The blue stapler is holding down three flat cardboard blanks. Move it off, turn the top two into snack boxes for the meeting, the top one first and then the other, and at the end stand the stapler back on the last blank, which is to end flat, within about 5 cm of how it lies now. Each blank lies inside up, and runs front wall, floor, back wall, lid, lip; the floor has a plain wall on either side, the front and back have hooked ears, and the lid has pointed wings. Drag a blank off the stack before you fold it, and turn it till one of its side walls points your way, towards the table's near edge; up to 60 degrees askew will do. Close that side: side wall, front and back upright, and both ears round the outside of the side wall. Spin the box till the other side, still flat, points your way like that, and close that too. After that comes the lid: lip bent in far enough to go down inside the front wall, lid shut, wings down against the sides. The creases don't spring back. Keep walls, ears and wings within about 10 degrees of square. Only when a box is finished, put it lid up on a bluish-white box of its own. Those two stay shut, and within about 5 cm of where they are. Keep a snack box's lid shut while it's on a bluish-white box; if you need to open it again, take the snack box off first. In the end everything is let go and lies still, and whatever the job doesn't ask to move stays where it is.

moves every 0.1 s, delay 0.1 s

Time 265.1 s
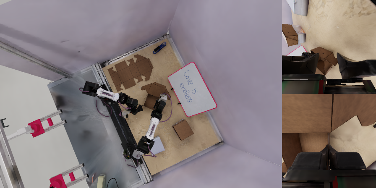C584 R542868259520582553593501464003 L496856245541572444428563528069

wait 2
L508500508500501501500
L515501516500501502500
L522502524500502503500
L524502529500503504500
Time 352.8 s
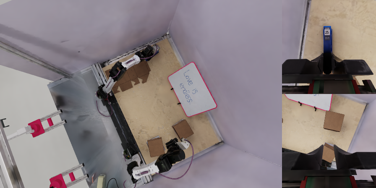C584 R561794188547577543567500426039 L521870372549578539562500422026

L474469481507502492490
L474472480506502492490
L475471480507502492490
L476471482508502491490
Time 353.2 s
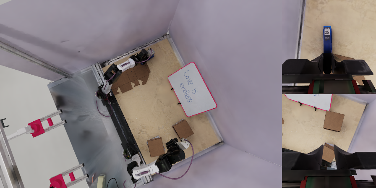C584 R561794188547577543567500426039 L510869363549578537561499421026

L477471483508502491490
L476471483508502491490
L476472483509502491490
L478475483508502491490
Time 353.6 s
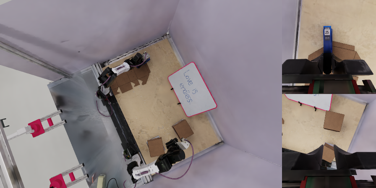C584 R561794188547577543567500426039 L500868354551578537560499420026

L477477481508502492490
L476479481507502492490
L480481485507502492490
L479482484507502493490
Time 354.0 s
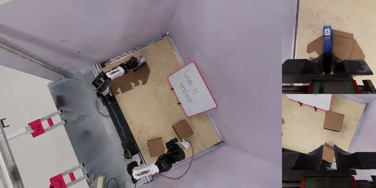C584 R561794188547577543567500426039 L490866346552577537558499419026

L478484483507502493490
L475488479506502494490
L472491477505502494490
L477495481505502494490
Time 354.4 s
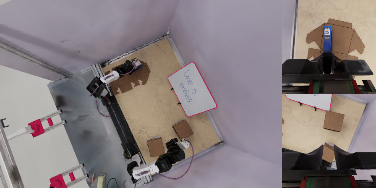C584 R561794188547577543567500426039 L482864338554575537557499418026

L480499484504502495490
L489504490504502496490
L497505497504501496490
L503506501504501495490
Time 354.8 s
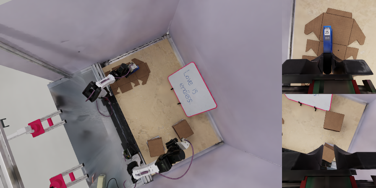C584 R561794188547577543567500426039 L475866333555575537556499417026

L505506504505501494490
L506504505505501495490
L505503505504501495490
L504499505504500496490
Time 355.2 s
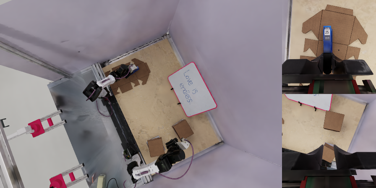C584 R561794188547577543567500426039 L474869332556574537556499417026

L504499504504500496490
L502500503503500497514
L502500502503500497500
L502500502502500497500
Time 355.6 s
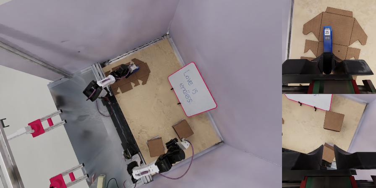C584 R561794188547577543567500426039 L475868333557572538556500417032

L499502499501500499491
L497504498499500500489
L497503497499500501492
L498502498
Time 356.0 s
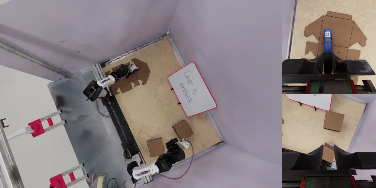C584 R561794188547577543567500426039 L476868334559570540555500417029

L498502498
L498502498
L498502498499500501518
L498502498499500501518
